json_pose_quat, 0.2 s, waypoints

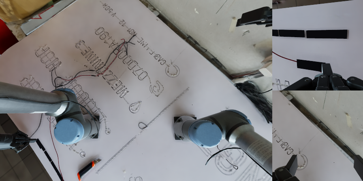R 373 -369 433, 51 -1 -86, -1 -100 0, 88. L -83 613 28, -16 -33 -93, 74 59 -33, 0. Camera 79 -3 757, 20 1 -98, 1 -100 -1
{"right": {"position": [0.373, -0.369, 0.433], "rotation": [0.003, 0.965, -0.005, 0.263], "gripper": 0.088}, "left": {"position": [-0.083, 0.613, 0.028], "rotation": [0.004, -0.415, -0.891, 0.184], "gripper": 0.000}}

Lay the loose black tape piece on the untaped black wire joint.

{"left": {"position": [-0.074, 0.614, 0.037], "rotation": [0.008, -0.422, -0.888, 0.179]}}
